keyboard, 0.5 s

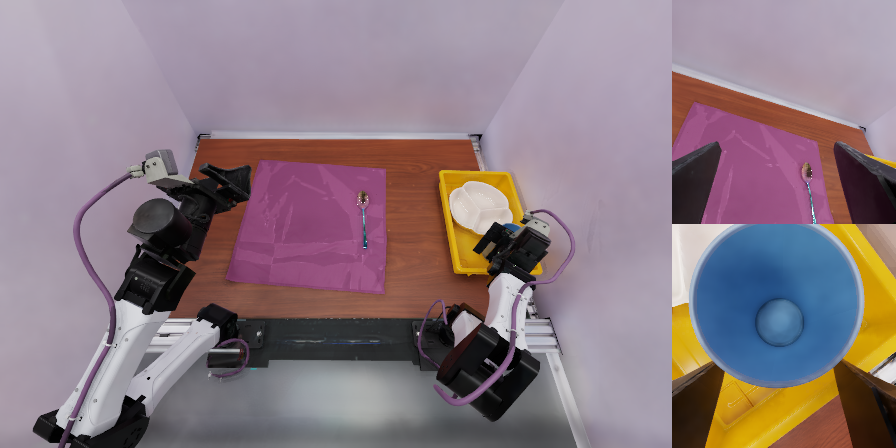R 478 764 323, 47 63 62, 79 0 -61, 87. L -223 471 374, 8 -1 100, 87 -49 -8, 87. Camera 853, 0 88 48, 100 0 0

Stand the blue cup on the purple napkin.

R> d8 f13 w9 i1 l1
